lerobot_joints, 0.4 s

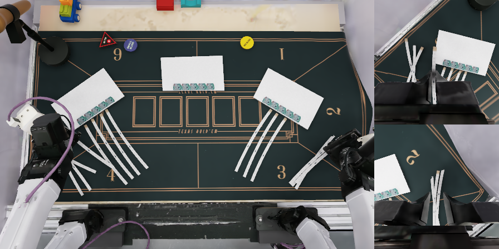R joints -33 69 29 -11 9 13, 224 -472 55, 43 -48 -77, -75 -67 0, 39. L joints 6 72 34 -16 -26 -36, 277 389 72, 46 48 -75, 76 -65 4, 8. Camera 209 17 813, 12 -1 -99, -1 -100 1
{"right_j1.pos": -33.2, "right_j2.pos": 69.0, "right_j3.pos": 28.6, "right_j4.pos": -10.8, "right_j5.pos": 8.9, "right_j6.pos": 12.6, "right_grip.pos": 41, "left_j1.pos": 5.8, "left_j2.pos": 72.1, "left_j3.pos": 33.7, "left_j4.pos": -16.3, "left_j5.pos": -26.2, "left_j6.pos": -36.4, "left_grip.pos": 9}

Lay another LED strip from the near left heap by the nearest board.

{"right_j1.pos": -33.7, "right_j2.pos": 77.7, "right_j3.pos": 31.9, "right_j4.pos": -3.3, "right_j5.pos": 12.1, "right_j6.pos": 17.1, "right_grip.pos": 19, "left_j1.pos": -6.1, "left_j2.pos": 79.5, "left_j3.pos": 38.4, "left_j4.pos": -19.7, "left_j5.pos": -30.5, "left_j6.pos": -44.7, "left_grip.pos": 1}
